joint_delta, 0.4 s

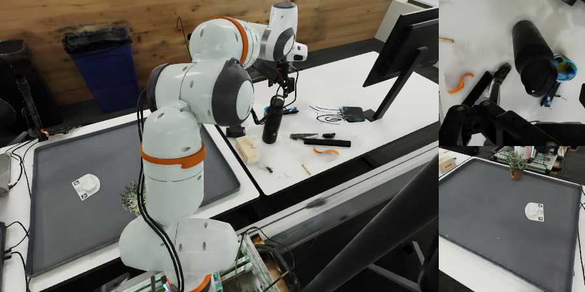R joints -26 23 -30 -88 8 119 26, 438 -567 305, 3 -18 -98, 99 11 1, 88. Camera -209 6 879, 61 -29 -74, -42 -91 1

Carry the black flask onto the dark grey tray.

R471565510574529478477499
